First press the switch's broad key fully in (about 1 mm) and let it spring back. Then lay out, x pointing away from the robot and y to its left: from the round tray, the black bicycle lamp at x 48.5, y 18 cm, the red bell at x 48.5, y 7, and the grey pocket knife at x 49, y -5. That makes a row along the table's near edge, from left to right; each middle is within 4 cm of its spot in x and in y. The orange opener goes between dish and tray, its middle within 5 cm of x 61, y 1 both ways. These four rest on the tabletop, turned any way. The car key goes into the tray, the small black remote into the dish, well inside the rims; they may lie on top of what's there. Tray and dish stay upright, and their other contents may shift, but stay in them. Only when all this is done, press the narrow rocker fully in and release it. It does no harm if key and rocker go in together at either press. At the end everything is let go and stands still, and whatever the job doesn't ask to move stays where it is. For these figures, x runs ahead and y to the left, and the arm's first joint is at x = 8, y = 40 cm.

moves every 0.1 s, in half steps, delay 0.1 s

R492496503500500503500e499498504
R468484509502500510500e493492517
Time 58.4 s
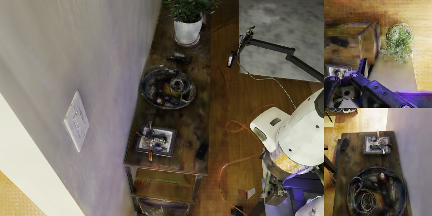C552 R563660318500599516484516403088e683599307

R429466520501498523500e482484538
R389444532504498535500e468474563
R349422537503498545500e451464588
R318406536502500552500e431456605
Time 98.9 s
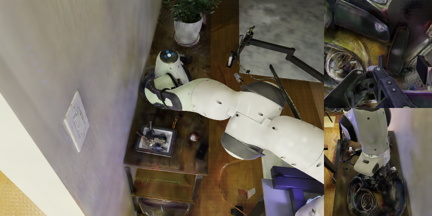C552 R501749475493592538400495493045e563651355

R494490500
R497494500
hold
hold
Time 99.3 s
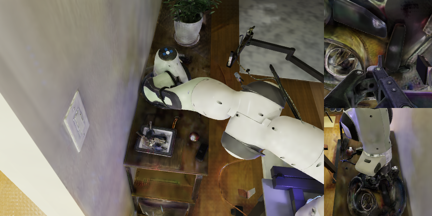C552 R500747475493592538400496492045e563651355

hold
hold
hold
hold
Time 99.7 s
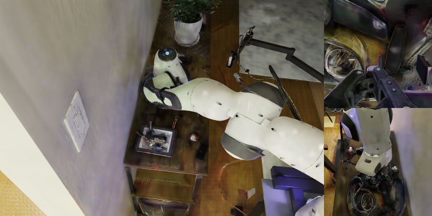C552 R500748475494592538400496492045e563652355

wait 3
R496518510499502504500
R491538522499504507500
R490552529499502507500
R488560532500500506500
R486558531500500506500
R483552528499500507500
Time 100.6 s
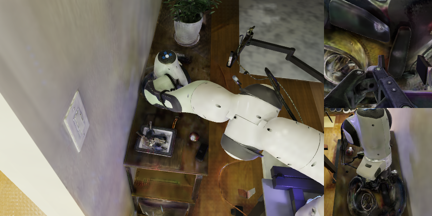C552 R500754477494592538400496494045e564657358

R483542522499498507500
R485536516498498506500
R488524513498498506500
R489514509498500506500
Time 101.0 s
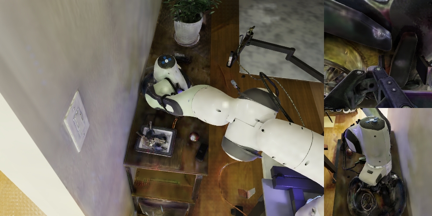C552 R500760480494592539400496494045e566665361

R491506508498500506500
R493502505498500506500
R495504503496500504500
R496504504496500504500
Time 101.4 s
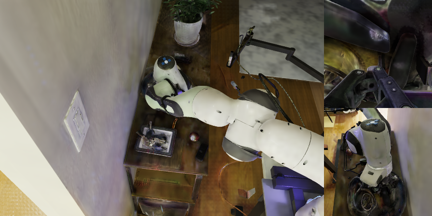C552 R499761481493592540400496493045e567667362

R496504504496500504460
R496504504496500504460
R497504503497500503460
R500506500499500501471
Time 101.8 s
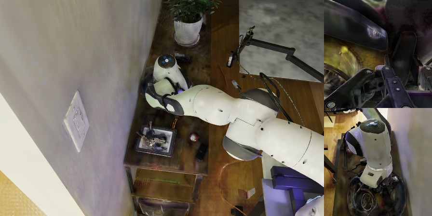C552 R498761481492592538400494494027e567667363

R500506497500500500474
R501504496500500500474
R501492496500500500474
R501478496
R502448489
R503418484
R506390478e479388463
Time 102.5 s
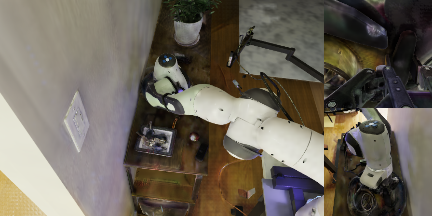C552 R498760482491592538400493494026e568666363

R511372472e479368455
R520396472
R522432469497498495490
R525466469495498493490
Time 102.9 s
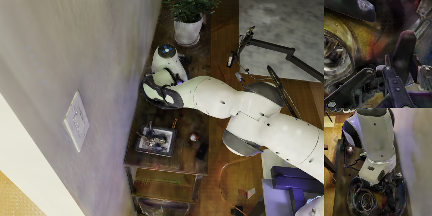C552 R496747482489591540401491494026e566658361

R525484474497498495490
R523488480498498493490
R519482485500498494490
R518480486
